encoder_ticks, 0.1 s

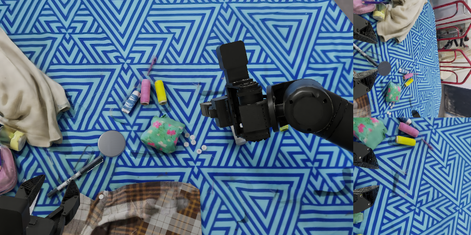R joints -47 -34 57 -95 -109 38 -67, 522 -107 76, 46 5 -89, 1 -100 -5, 31. L joints 16 15 15 -150 -7 73 -44, 413 248 184, 74 -35 -57, -42 -91 0, 50. Camera 160 86 1098, 33 -9 -94, -27 -96 0
1512,1662,2694,973,804,2478,1283,31,2228,2215,2214,340,1963,2873,1542,50

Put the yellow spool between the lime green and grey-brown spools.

1484,1733,2703,1045,812,2464,1279,33,2228,2215,2214,340,1963,2873,1542,50
